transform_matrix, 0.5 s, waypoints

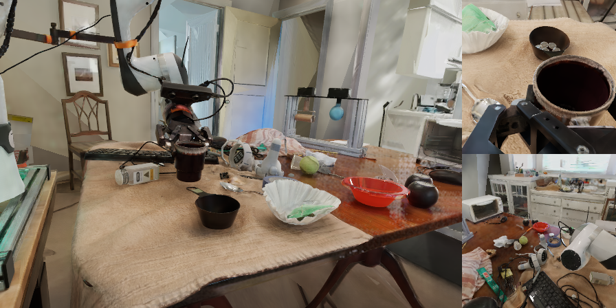R 408 -47 95, -6 -89 -46, -100 6 3, 74. Camera 199 -655 243, 46 86 -22, 89 -45 6
matrix: -0.003 -0.998 -0.061 0.408 -0.459 0.056 -0.887 -0.047 0.888 0.025 -0.459 0.095; gripper: 0.074

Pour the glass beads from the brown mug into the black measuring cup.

matrix: -0.016 -0.999 -0.046 0.421 -0.396 0.049 -0.917 -0.042 0.918 0.003 -0.396 0.064; gripper: 0.034
